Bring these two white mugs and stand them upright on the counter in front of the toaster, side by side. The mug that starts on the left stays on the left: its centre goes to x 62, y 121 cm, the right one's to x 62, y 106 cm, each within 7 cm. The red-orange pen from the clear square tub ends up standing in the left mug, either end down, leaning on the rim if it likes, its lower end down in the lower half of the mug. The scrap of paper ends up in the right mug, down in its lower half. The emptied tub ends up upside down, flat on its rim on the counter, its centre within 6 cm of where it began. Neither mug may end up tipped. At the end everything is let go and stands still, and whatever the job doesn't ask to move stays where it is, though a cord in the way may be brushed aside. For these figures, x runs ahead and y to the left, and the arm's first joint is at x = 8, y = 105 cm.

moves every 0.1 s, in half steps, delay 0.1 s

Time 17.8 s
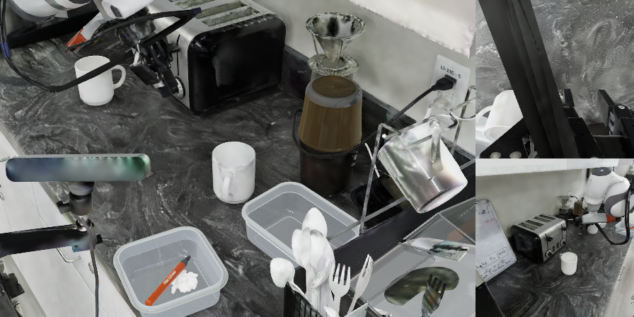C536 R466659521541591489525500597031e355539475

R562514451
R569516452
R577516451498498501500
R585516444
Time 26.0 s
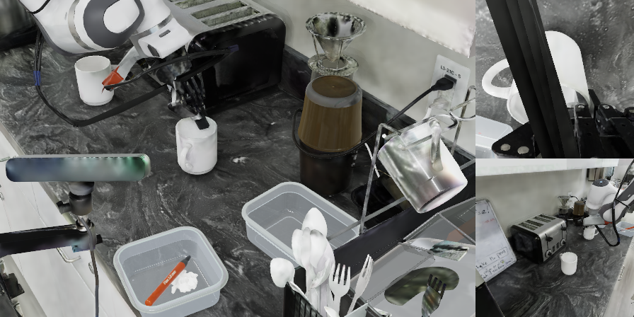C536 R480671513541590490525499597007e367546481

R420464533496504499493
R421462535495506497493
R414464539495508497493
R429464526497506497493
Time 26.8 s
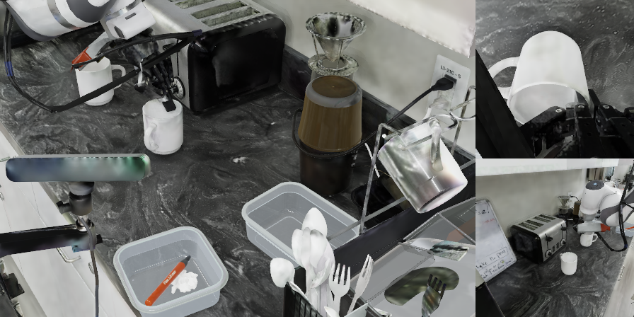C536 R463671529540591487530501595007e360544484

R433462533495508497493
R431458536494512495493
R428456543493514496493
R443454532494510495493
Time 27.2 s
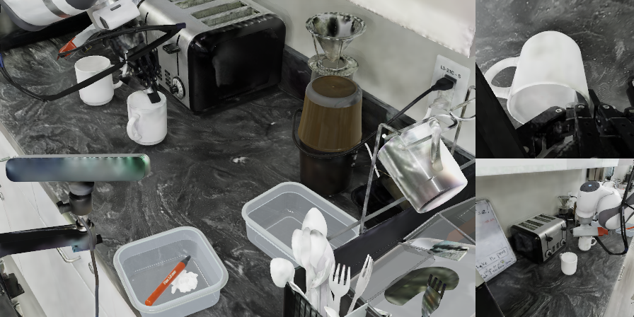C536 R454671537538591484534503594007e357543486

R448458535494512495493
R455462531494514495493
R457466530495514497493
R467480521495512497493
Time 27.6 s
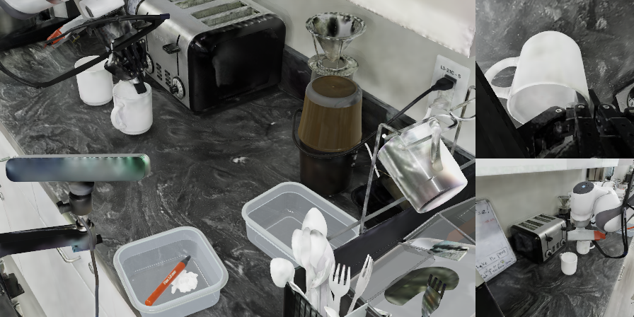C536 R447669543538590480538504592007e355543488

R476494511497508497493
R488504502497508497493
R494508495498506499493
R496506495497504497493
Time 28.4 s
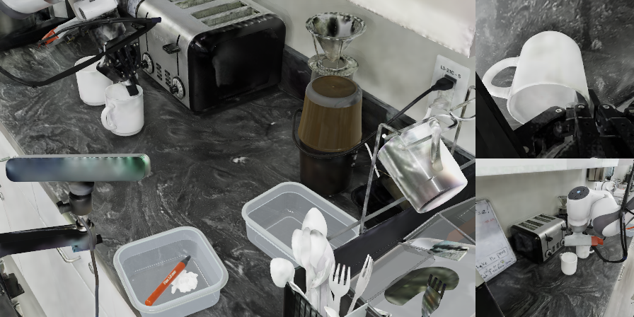C536 R444673545536590478542506591007e355544490

R501506502
R501506502
R501506502
R501506502
R500506500
R500506500
R499506498
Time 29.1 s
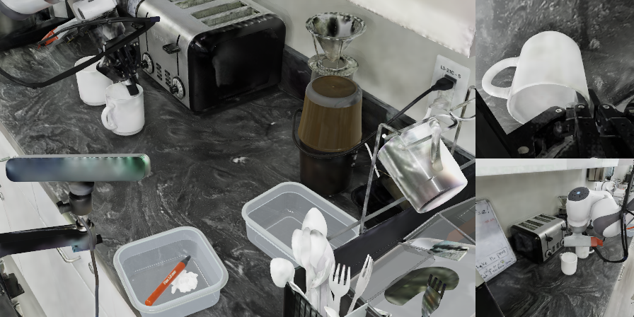C536 R444673546538590477542505591007e355544490

R499506496
R499506496
R499506496
R501506496501500502524
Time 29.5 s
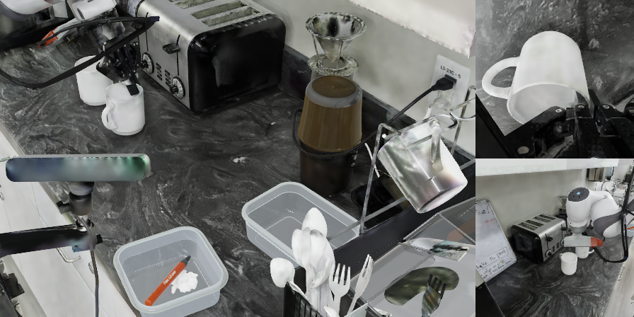C536 R444673546538590477542505591007e355544491

R499506496501500502524
R499506496501500502524
R501500496500502500514
R503492495
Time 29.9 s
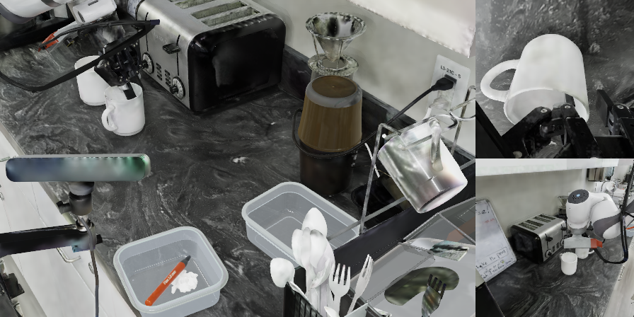C536 R444676546538590477542505591031e355545491

R503484497
R501482498
R499484498
R497488497
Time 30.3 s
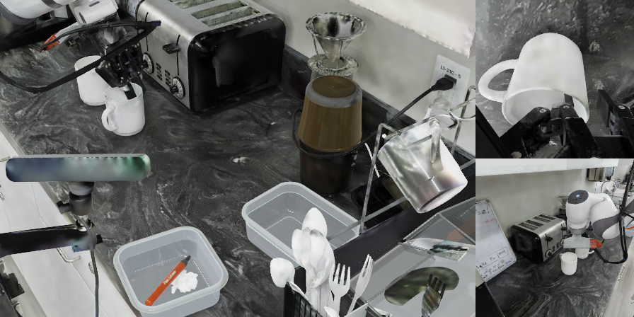C536 R445675546538590478542505590031e356545492

R494490495
R494490494
R494492494
R487462498
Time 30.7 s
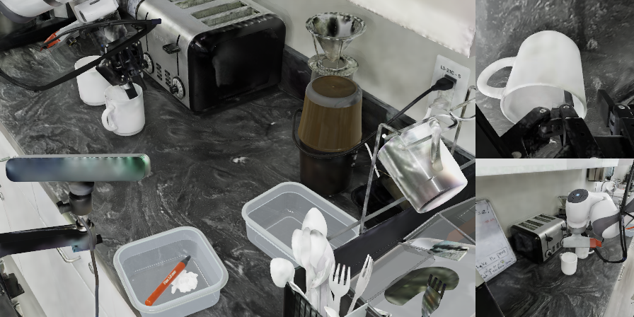C536 R445674546538590478543504590031e355544491

R480432502
R488408487499506502500
R498396471501512504500
R517420447502516506500
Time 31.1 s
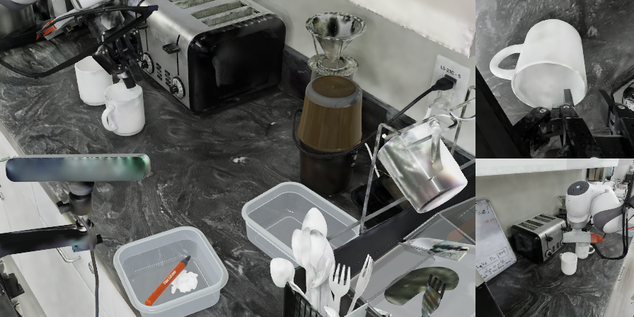C536 R444665545539589475546505589031e353542488

R534450433504520505500
R547478423504522505500
R540500440502518506500
R536506439502518506500
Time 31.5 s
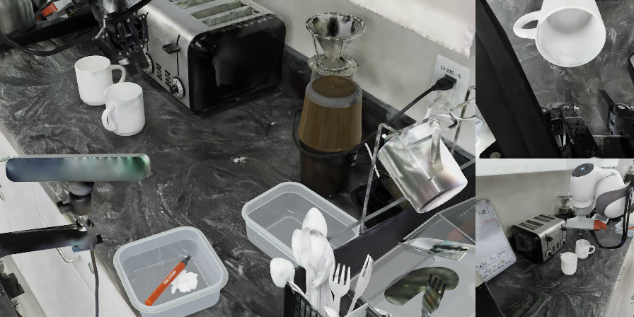C536 R449655535536589472556503583031e350539481

R535506437502520506500
R539502429504524505500
R534502446503520503500
R532504440503522503500
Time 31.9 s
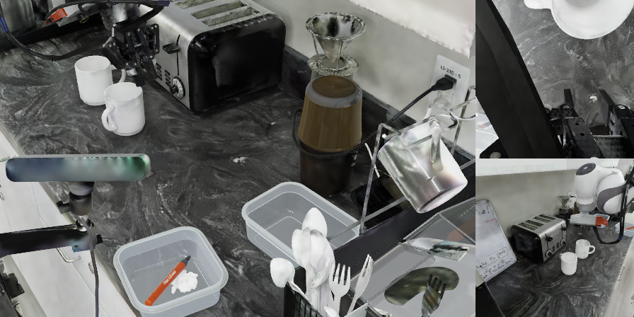C536 R455655522532589468565504576031e351539479

R529506437503526503500
R530508426504530501500
R526508442504526501500
R522512437504526501500
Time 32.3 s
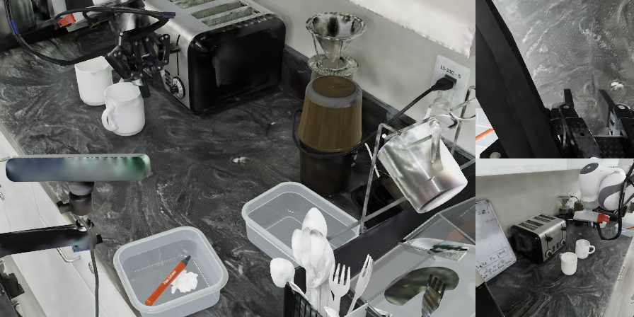C536 R458655513528590466573503568031e352539478

R517518432504528501500
R516524422504532501500
R510524438505526503500
R511526434505528503500
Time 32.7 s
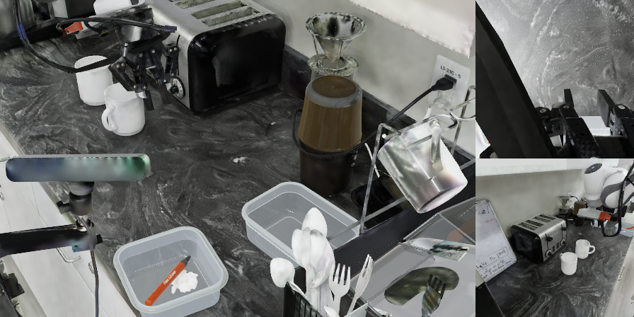C536 R461656500523590463582502557031e354539476

R512528431504528501500
R513530421504532501500
R512528438504526501500
R515530435504526501500
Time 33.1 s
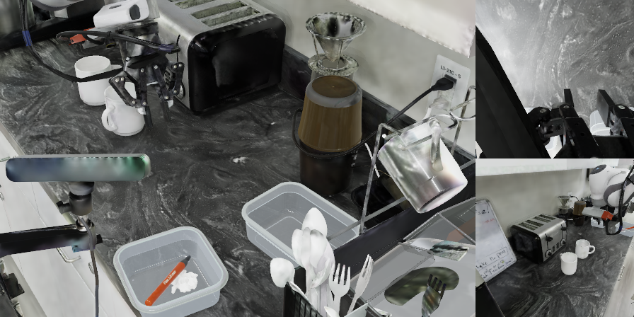C536 R462657488518590461589502545031e355539474

R517532432504528501500
R520534423504532501500
R520534437502526501500
R524534434502528499500
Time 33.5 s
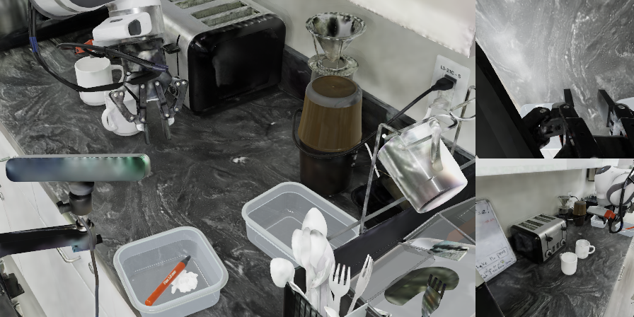C536 R463659476512591460595501532031e356539472

R525534432502528499500
R528534422504532499500
R531530436504526499500
R534528433502526499500
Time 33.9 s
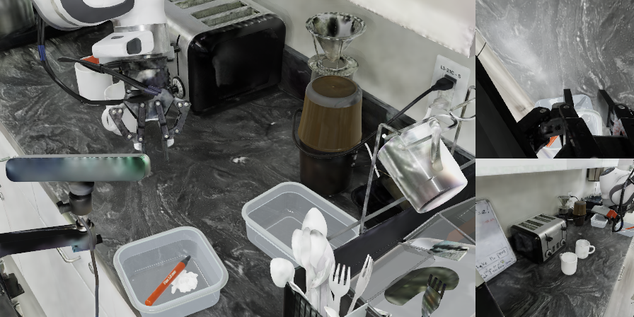C536 R463661465506591460598502519031e358540471

R537530430501528498500
R539532421501532498500
R536530434501526498500
R537530430501526498500
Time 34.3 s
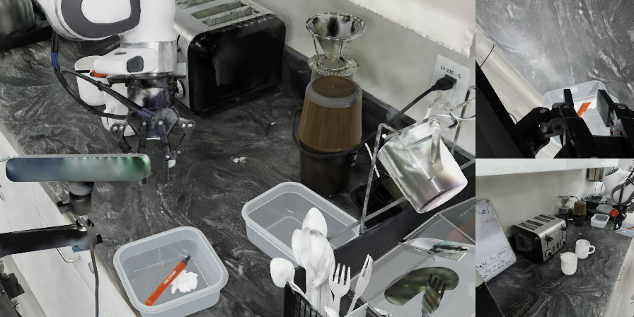C536 R464663454501592460600501505031e361541471

R538530426501528498500
R537530417501530498500
R537528430499524498500
R536528426499526498500
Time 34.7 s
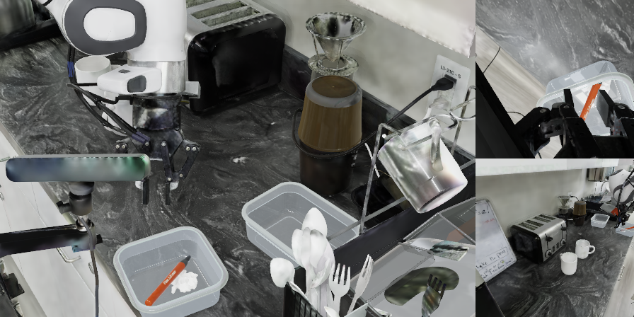C536 R466665442496592462600501492031e365543470

R536528428499526498500
R536528426500526500500
R533526438500522500500
R531524444498518501500
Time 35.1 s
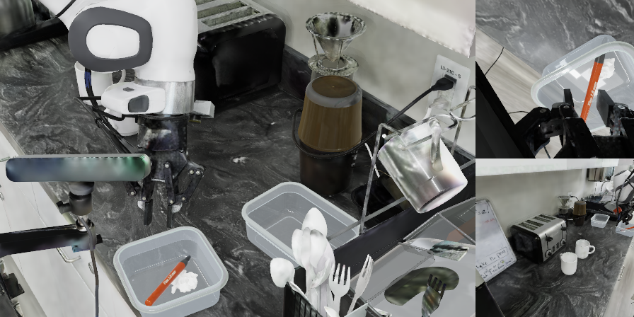C536 R467666432492593463598500479031e369545469

R530522453498516501500
R528520460498514501500
R525520465500512500500
R524520470500510500500
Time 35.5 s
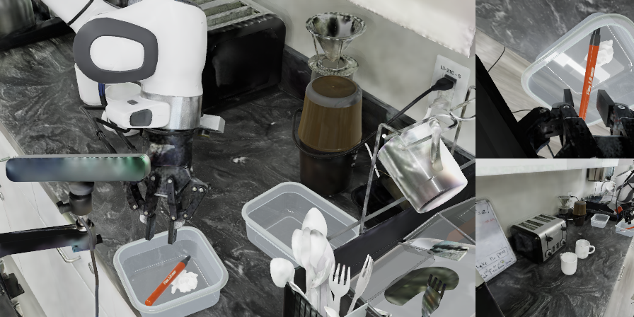C536 R468667426490593464596500473031e373547469

R524520476498508501500
R522518476499508502500
R523518478499508502500
R524520476501508502500
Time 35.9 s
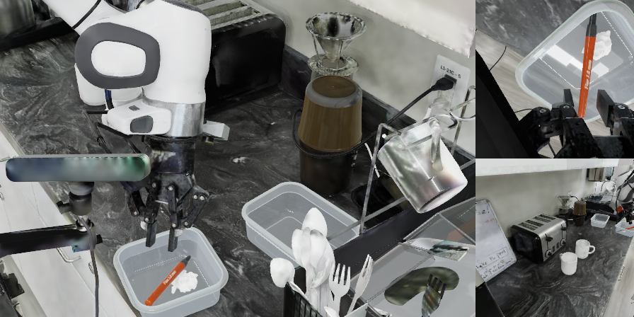C536 R469668424489593465595500469031e374548469

R524520476500506500500
R521520481
R521518487
R520518492
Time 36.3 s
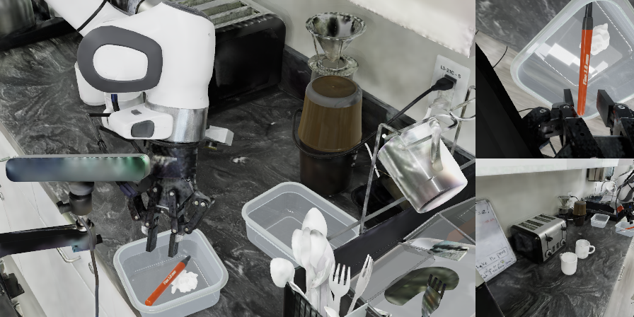C536 R469668421488593465594500467031e375549468

R521518494
R521518494
R519516494
R515514493
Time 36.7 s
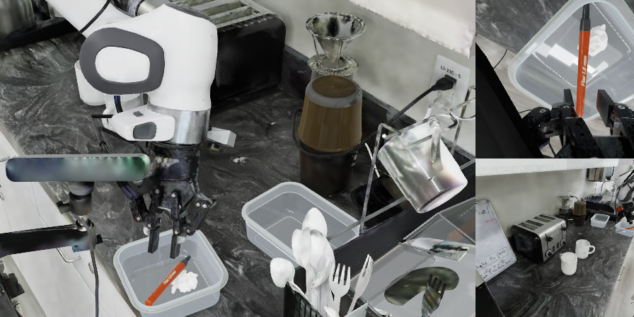C536 R470669421487593465594500466031e377550469

R509508495
R505502496
hold
R499494502
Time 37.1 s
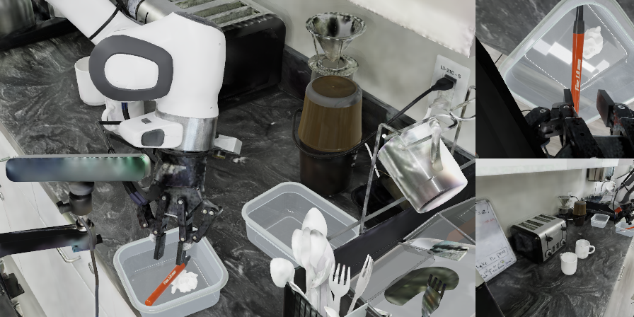C536 R472671420487592464594500466031e379552470

R497494503
R495496504
R495496504
R495496504
R495496504
R495496504
R495496504
R493496504
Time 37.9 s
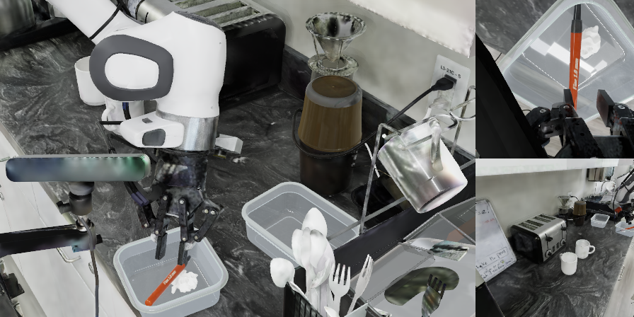C536 R472670420487593464594500467031e379551469

R493498504
R493500504
R497500503
R499502502
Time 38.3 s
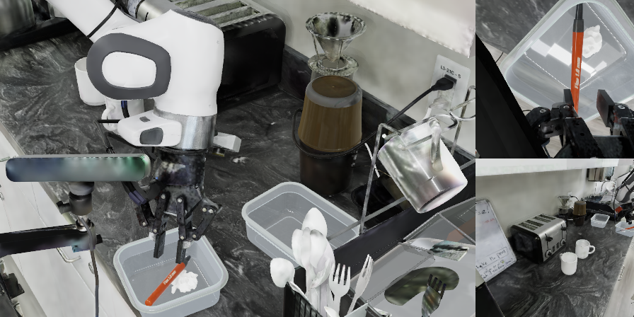C536 R472670420488593465594500466031e378551469

hold
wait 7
R496516489
R494530481
R492546473
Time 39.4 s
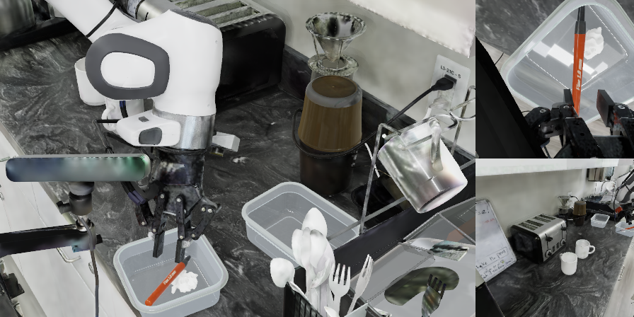C536 R471671421488593465594500467031e378551469

R491556465
R492558461
R496560461
R501552468
